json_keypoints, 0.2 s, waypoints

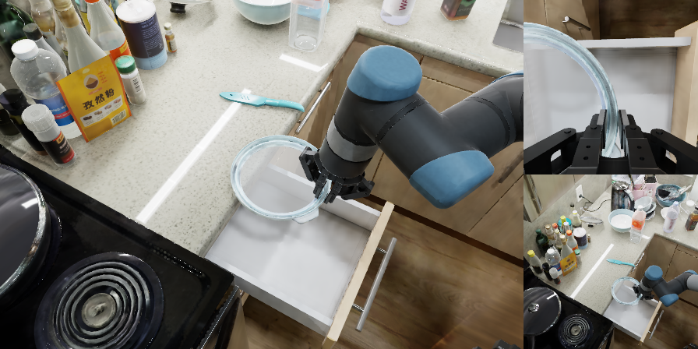R 521 134 61, 11 6 -99, -90 -42 -12, 12. Camera 277 438 651, 47 -32 -82, -57 -82 0
{"arm": {"points": [507.5, 127.4, 179.9, 535.5, 140.8, 62.9, 506.4, 127.2, 58.8]}}

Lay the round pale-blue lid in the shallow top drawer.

{"arm": {"points": [444.7, 130.9, 166.6, 468.3, 142.9, 49.1, 450.6, 134.1, 46.4]}}
